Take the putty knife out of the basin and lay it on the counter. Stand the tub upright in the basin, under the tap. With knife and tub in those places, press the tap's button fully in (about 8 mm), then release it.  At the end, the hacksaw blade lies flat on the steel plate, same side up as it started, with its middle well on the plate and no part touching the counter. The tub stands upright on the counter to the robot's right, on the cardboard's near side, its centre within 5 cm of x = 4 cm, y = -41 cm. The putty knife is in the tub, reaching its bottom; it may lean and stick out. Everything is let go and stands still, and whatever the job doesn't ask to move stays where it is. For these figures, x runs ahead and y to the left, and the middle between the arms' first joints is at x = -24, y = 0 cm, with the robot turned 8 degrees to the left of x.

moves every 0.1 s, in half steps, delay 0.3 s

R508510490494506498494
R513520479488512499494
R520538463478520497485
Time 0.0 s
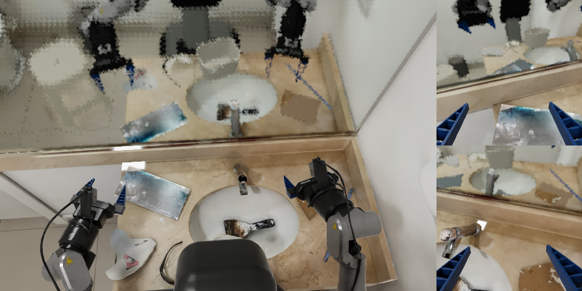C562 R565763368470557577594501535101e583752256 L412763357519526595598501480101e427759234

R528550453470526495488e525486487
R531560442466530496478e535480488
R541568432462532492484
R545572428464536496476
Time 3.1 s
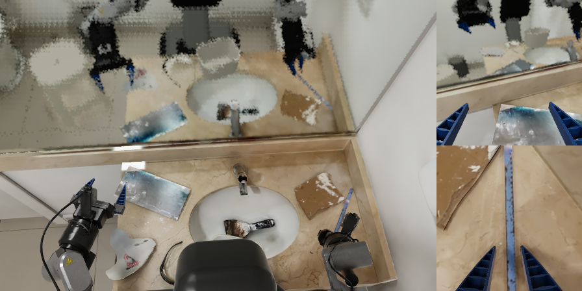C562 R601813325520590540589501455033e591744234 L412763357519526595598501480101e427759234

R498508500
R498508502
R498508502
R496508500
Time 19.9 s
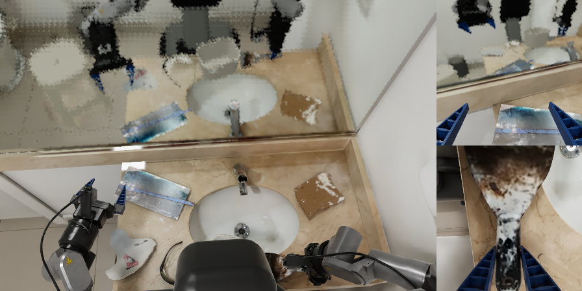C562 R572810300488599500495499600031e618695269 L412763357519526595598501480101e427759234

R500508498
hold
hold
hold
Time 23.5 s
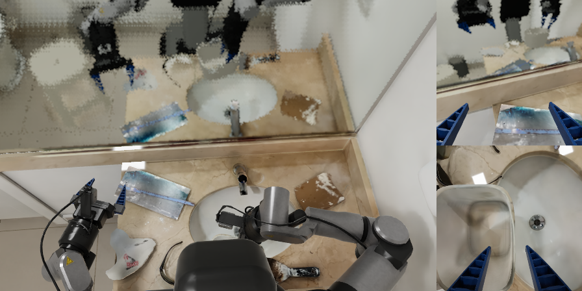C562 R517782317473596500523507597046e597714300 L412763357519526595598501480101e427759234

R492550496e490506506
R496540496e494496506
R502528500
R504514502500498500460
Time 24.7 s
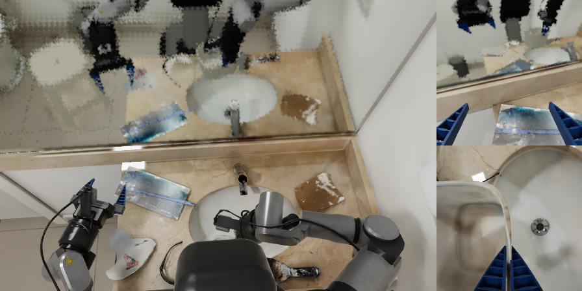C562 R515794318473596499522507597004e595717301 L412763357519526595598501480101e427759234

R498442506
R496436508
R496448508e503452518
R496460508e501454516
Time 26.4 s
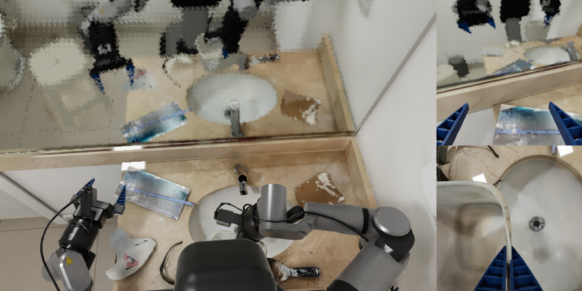C562 R516781319473596500526507596004e597706303 L412763357519526595598501480101e427759234

R548502542500556500497e523480481
R548512540500558500497e519488483
R544520536500558498497
R541530528500558498497
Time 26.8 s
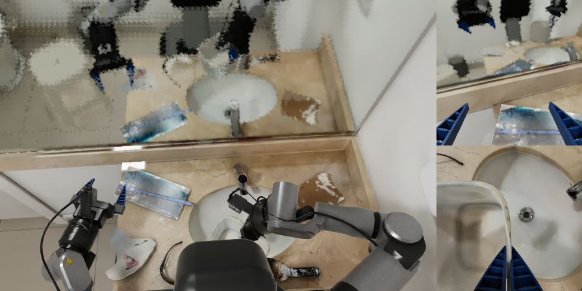C562 R524780326474596509558507581004e601704300 L412763357519526595598501480101e427759234

R537536524500558500497
R531540517498552500497
R527542513498544500497
R518562505498534500497
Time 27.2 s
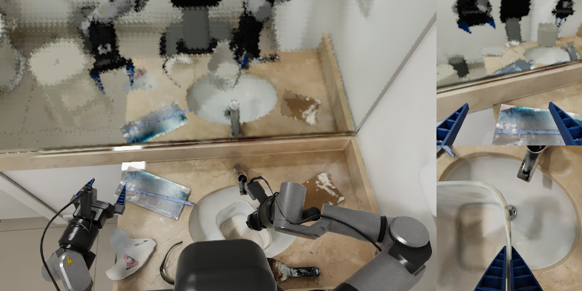C562 R532784334481596520587507550004e603704297 L412763357519526595598501480101e427759234

R514584499498526500497e487580477
R506598490496518500497e482596467
R501602486496516500497
R499600488498510500497
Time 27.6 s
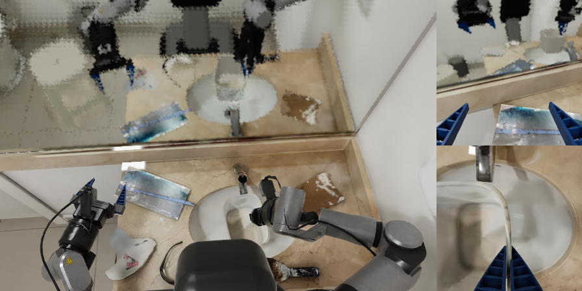C562 R538794338488596526597506522004e602711295 L412763357519526595598501480101e427759234

R500598492498510500497e470576461
R500578510500508500497e468572461
R497558526504504502497
R497540530
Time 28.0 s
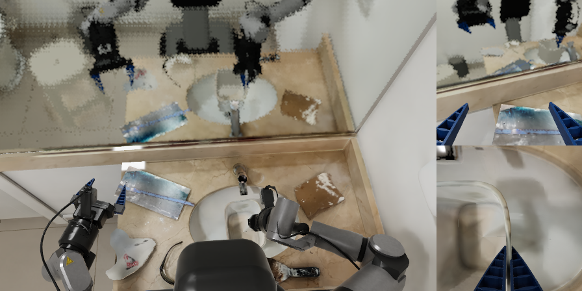C562 R538813338490596527599506512004e598726290 L412763357519526595598501480101e427759234

R499538518
R498522508e481530479
R498508502e489524479
R498502496
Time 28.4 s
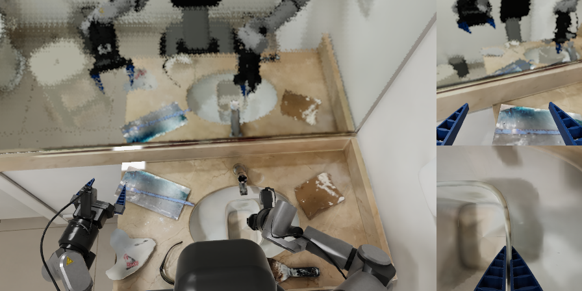C562 R538824342491595529599507509004e593736286 L412763357519526595598501480101e427759234

R500502496
hold
hold
R500502500502498500527
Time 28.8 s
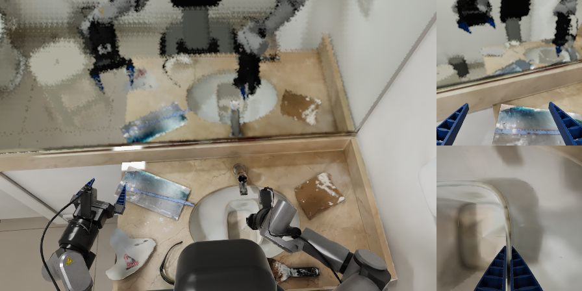C562 R538826343491595529599507509004e591739284 L412763357519526595598501480101e427759234

R500500500502498500527
R500500498500500500519
hold
hold
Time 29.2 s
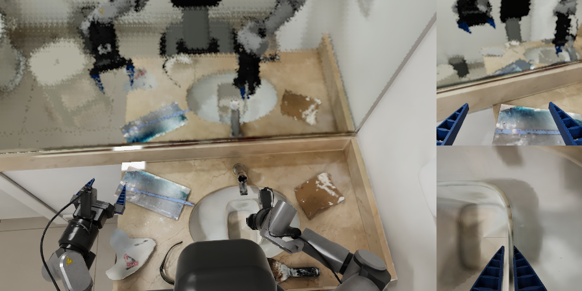C562 R538826343491595530599507510018e591739283 L412763357519526595598501480101e427759234

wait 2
R500476498
R500450496
R500414502502498500500e514490495
R498390506502496498500e514486501
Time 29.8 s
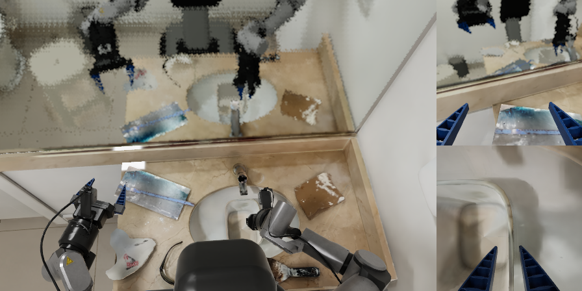C562 R538825343491595529599507510029e591739283 L412763357519526595598501480101e427759234

R489400515504486496495
R483420527508476490495
R478426541511464483489
R472428547511456481492
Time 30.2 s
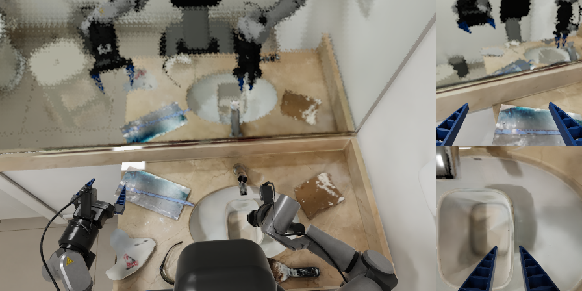C562 R537809342491595529599505513028e593736284 L412763357519526595598501480101e427759234

R469424554511452479488
R469422556513452477491e480428577
R465430556513454479492e477424571
R471438557513456479500
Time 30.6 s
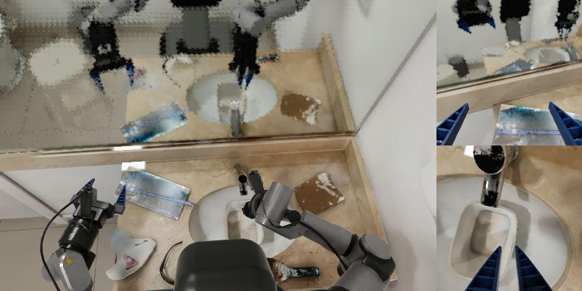C562 R533794350494594532592493539016e591730294 L412763357519526595598501480101e427759234

R464468552509466484494
R458494546507472488500
R464510534504480490500e466468534
R471512527504488494500e473462531
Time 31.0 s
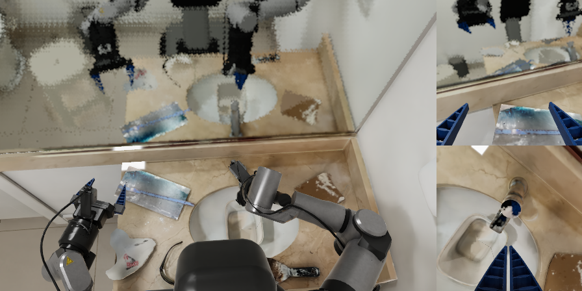C562 R526782360496592538573477564002e586719306 L412763357519526595598501480101e427759234

R489504519504494496500
R498500506
hold
hold
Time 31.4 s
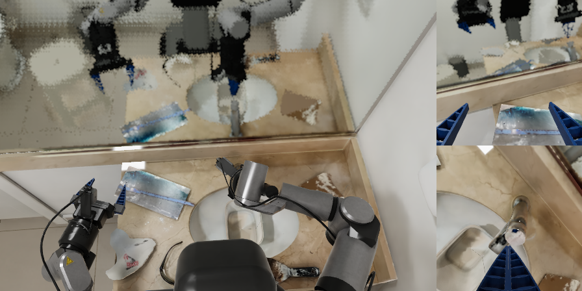C562 R520783367496591540562471573000e580714312 L412763357519526595598501480101e427759234

R500504502
R500508506
R498510508
R498508504e496476510
R500508504e497470512
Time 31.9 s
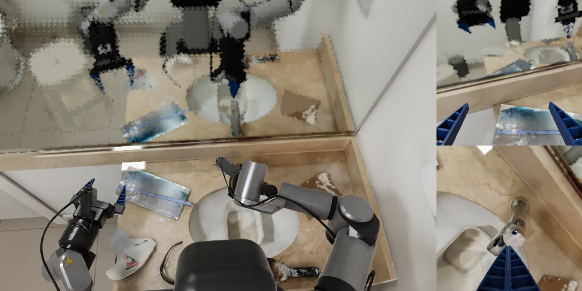C562 R519783367496591541562470573000e579713313 L412763357519526595598501480101e427759234

R506504510
R504508510
R502506506
R500508504e494484506
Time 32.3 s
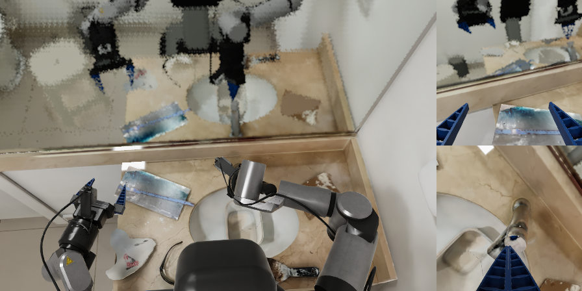C562 R519785368496591540561470574000e579711314 L412763357519526595598501480101e427759234

R498510506e492482508
R504504508
R502502506
R502504506
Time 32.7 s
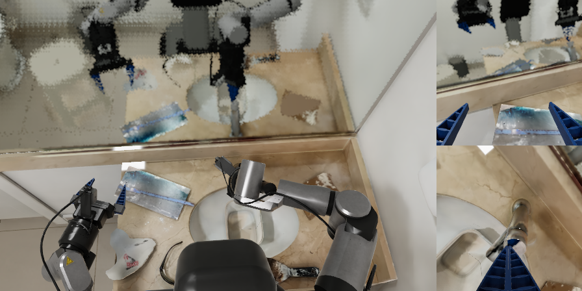C562 R519787369496591540561471574000e578710315 L412763357519526595598501480101e427759234

R502506506
R502508506
R500508504e494488506
R500508504e494486506
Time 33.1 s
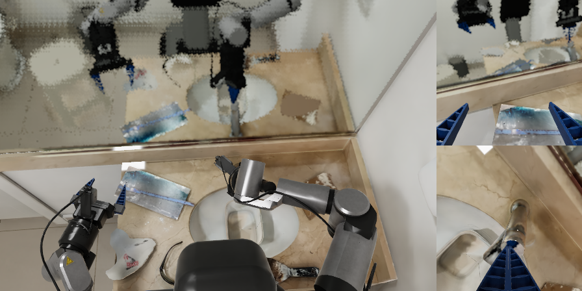C562 R519787370496591540561470573000e578708315 L412763357519526595598501480101e427759234

R502504506
R504504508
R500500500500500500500
hold
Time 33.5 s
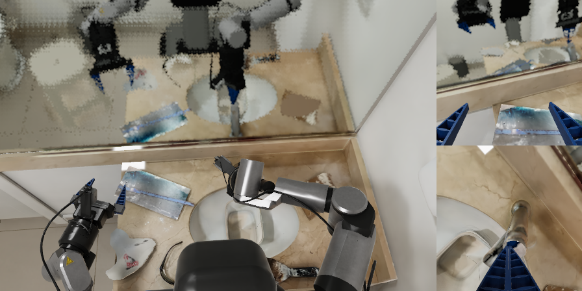C562 R518789371496592540561471574000e577707316 L412763357519526595598501480101e427759234

R502500500
R500500500
R502490492
R503480486
R505464478
R505454472
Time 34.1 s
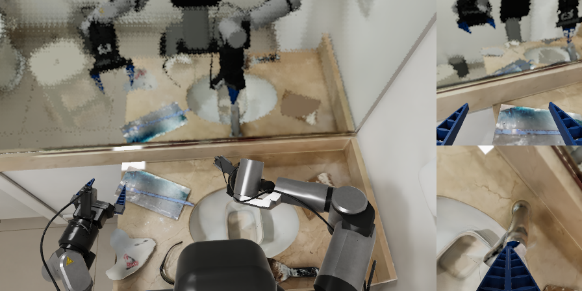C562 R518789370496592540561471574000e577707316 L412763357519526595598501480101e427759234

R499468482
R500488496
hold
hold
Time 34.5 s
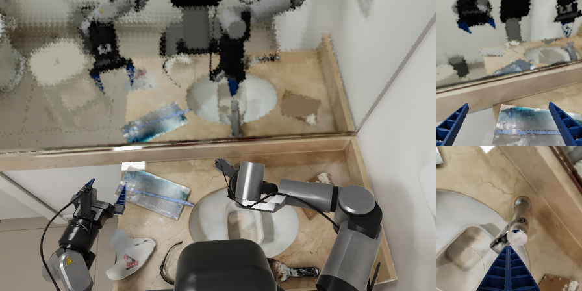C562 R519783365496592540560471574000e579704315 L412763357519526595598501480101e427759234

hold
hold
hold
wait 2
R501504480496492498514
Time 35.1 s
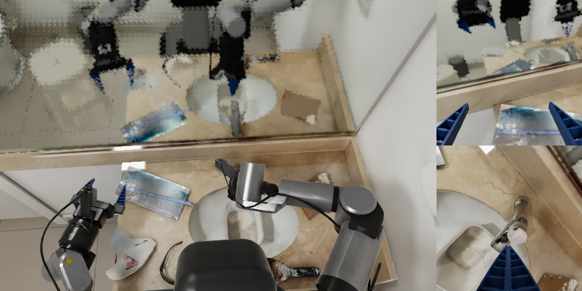C562 R519782365496592540561471574000e580703315 L412763357519526595598501480101e427759234

R504510460492482496508
R512524425488464495516
R519536399484454493510
R522544379477448489522
R520546375477446489516
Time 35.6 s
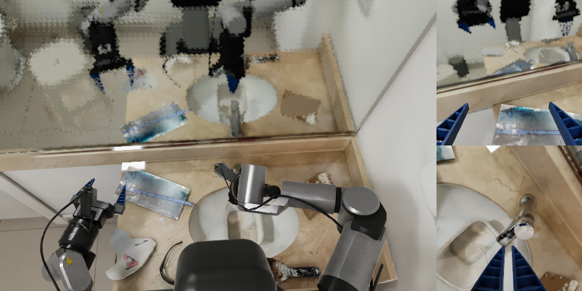C562 R519782360493593537554472580010e582703314 L412763357519526595598501480101e427759234

R519568385480448491518
R519590391480452491511
R516600415484462493507
R507602436488472495500
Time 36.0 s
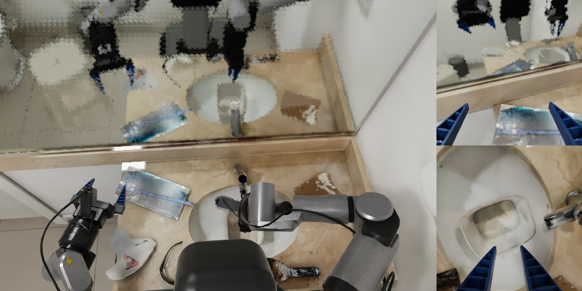C562 R522791338489597521520482596034e589703310 L412763357519526595598501480101e427759234

R504580458492482494500
R502556468492488496500
R499526486496492500500
R502512492e502514494
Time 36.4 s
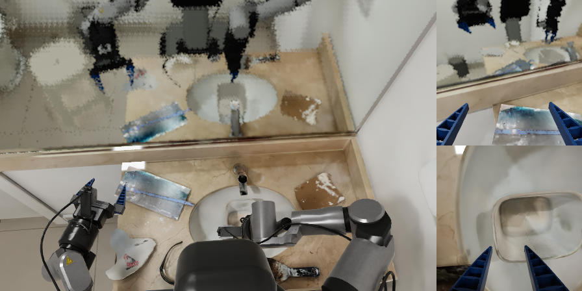C562 R524809323490599509496490599043e589710308 L412763357519526595598501480101e427759234

R500504496
R500502496
hold
R500502496
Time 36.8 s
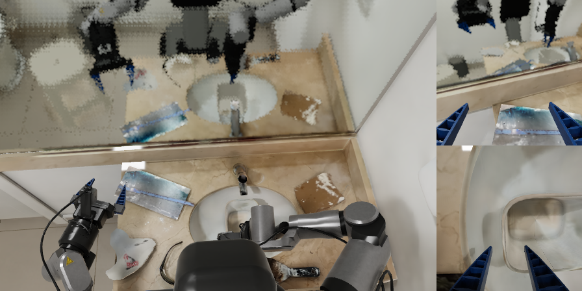C562 R524814321490599507492493599043e588714307 L412763357519526595598501480101e427759234

hold
hold
hold
hold
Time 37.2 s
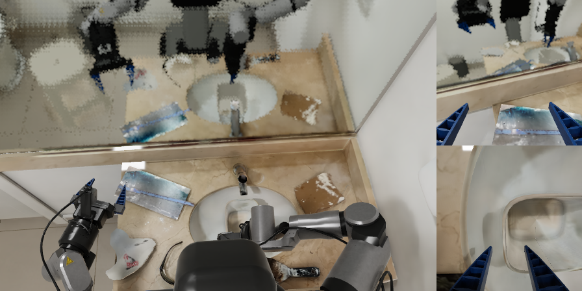C562 R524814321490599506492493599043e588714307 L412763357519526595598501480101e427759234

R500522498
R500544498
R502556492498502498500
R502556492
R500544494
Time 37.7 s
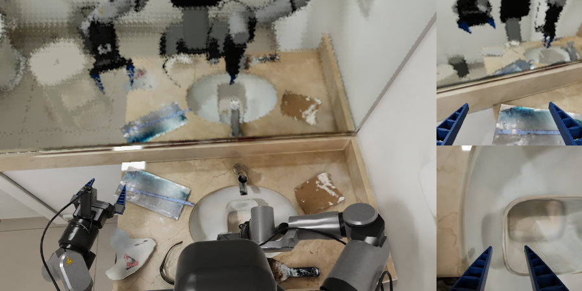C562 R524817321489599507491492599043e588716307 L412763357519526595598501480101e427759234

R502534496
R502516498500500500460
R502506498500500500460
R500502500500500500471
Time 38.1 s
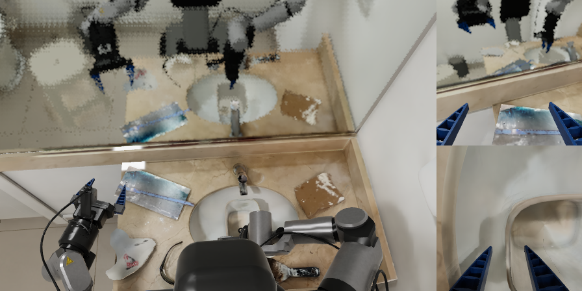C562 R524826320490599506492493599043e585721306 L412763357519526595598501480101e427759234

R502502500500500500490
R502502496
R502502496
R502502496
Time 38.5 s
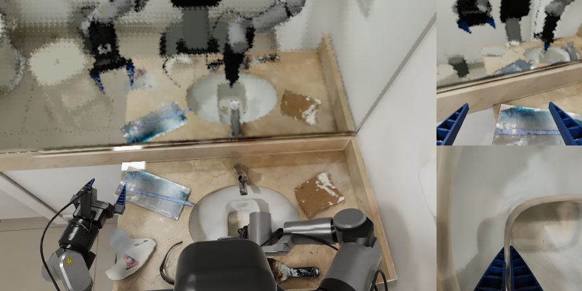C562 R524827320490599507492492599004e585722305 L412763357519526595598501480101e427759234

R503478478
R504456462
R504432464
R503416474e530470495
R500426492e524474495
R496448498
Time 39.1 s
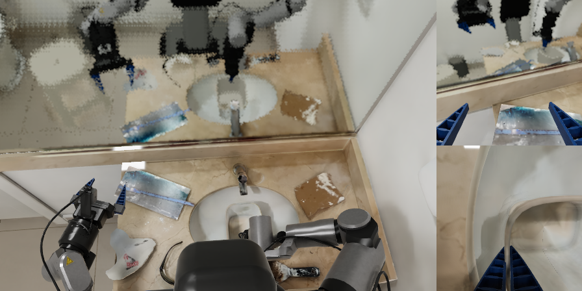C562 R525822315491599505491494599004e587720305 L412763357519526595598501480101e427759234

R500474504
R498488508
R500496506
R500498504
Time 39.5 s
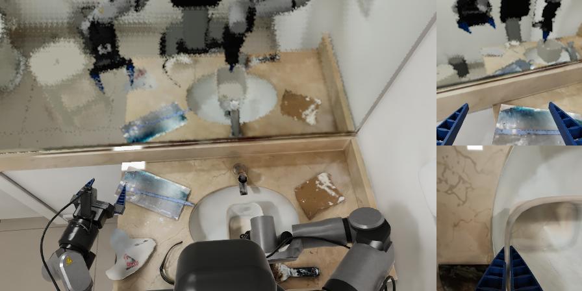C562 R525810312490599505491494599004e591716304 L412763357519526595598501480101e427759234

R500498504
R500498504
R500498504
hold
hold
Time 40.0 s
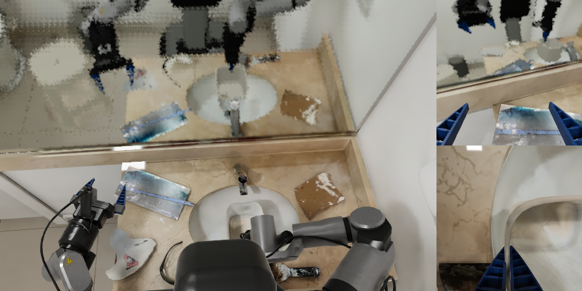C562 R525809312490599506491494599004e591715305 L412763357519526595598501480101e427759234

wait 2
R506470500
R510442502
R520406507502502500497
R528382507
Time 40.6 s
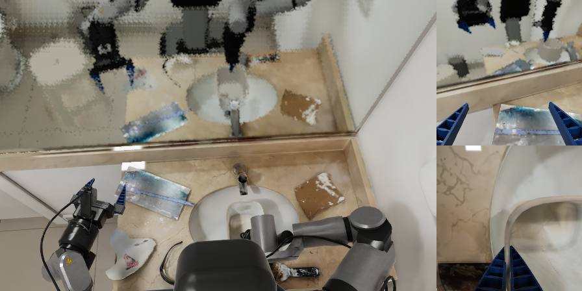C562 R525808312490599506492493599004e592713305 L412763357519526595598501480101e427759234

R552398508
R574426508
R610466497
R628488494
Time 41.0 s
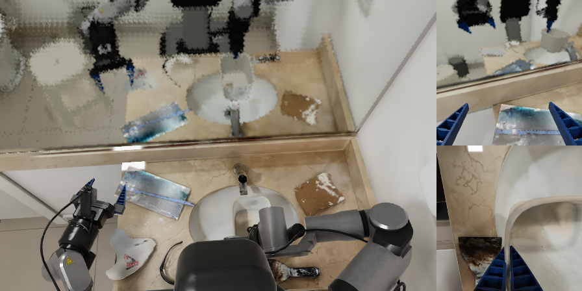C562 R530790312490599505494494600004e599701302 L412763357519526595598501480101e427759234

R643502471
R642506455
R641508441
R641506437
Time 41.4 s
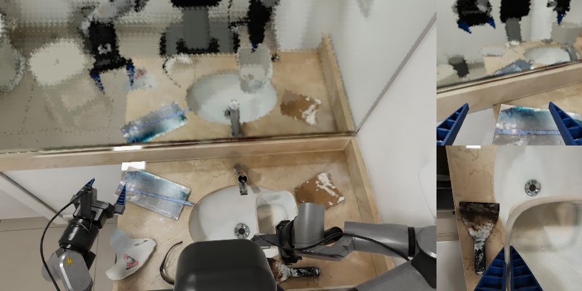C562 R551782312489599508492491599004e612684284 L412763357519526595598501480101e427759234

R643506439496504498497
R644506445498504498497
R634512456498506496497e479452469
R622518462498504496497e488474493
